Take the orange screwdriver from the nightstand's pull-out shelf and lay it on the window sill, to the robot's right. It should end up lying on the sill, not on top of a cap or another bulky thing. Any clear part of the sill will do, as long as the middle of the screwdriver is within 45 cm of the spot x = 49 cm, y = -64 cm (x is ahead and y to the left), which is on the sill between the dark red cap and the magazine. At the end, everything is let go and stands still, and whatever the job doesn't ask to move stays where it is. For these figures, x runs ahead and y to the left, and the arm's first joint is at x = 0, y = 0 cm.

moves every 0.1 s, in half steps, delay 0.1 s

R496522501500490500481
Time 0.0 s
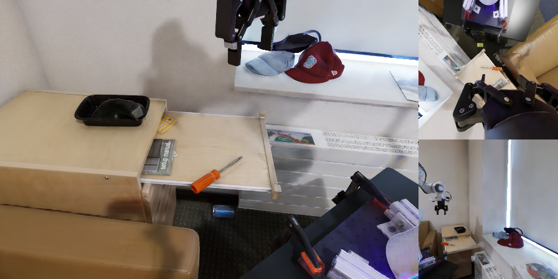C540 R520541355510600497431504427086e603438285

R491542503500482502481
R485576508500462502483
R480602509499446504494
R478612511499434504500
R478614513497428504500
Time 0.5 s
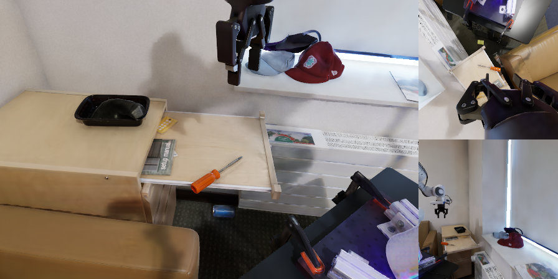C540 R518550355508600498445503417067e600438288

R479608515497426504500
R479602515499424504500
R481598517499424506500
R481596515499424506500
R481594515499424506500
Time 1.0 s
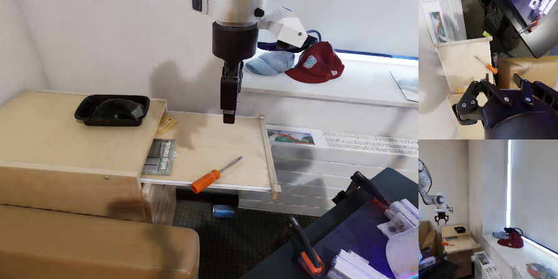C540 R514570356506600500487500401067e590438299

R479594515499424506500
R479598515499424506500
R477600515499424506500
R477608517499422504500
R475614516499422504500
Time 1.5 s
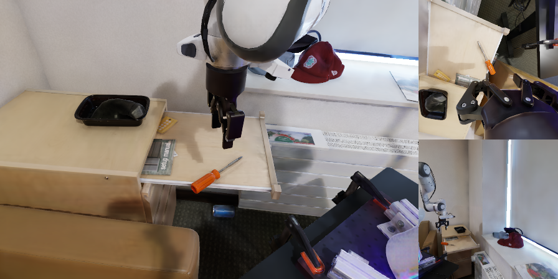C540 R511588357503600500533499406067e579442310

R471620520499430504500
R466624523499436506500
R467610527499456504500
R469594528499474504500
R476562525500486502500
